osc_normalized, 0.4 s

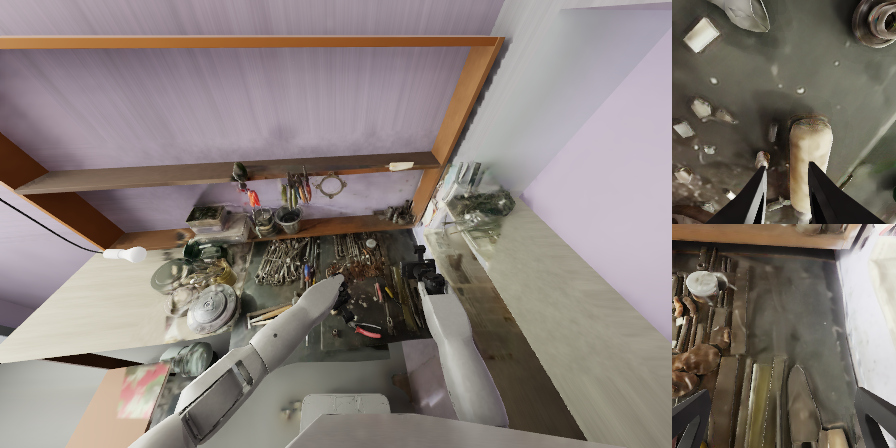R 601 -284 200, 79 -8 -61, 1 -99 14, 89. L 470 53 57, 0 1 -100, -49 87 0, 26. Base. Camera 155 61 924, 69 0 -73, 0 -100 0

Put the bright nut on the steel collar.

[0.000, 0.000, 0.000, 0.000, 0.000, 0.000, -0.98, 0.201, -0.034, -0.005, -0.012, -0.018, 0.005, 0.49, 0.000, 0.000, 0.000]
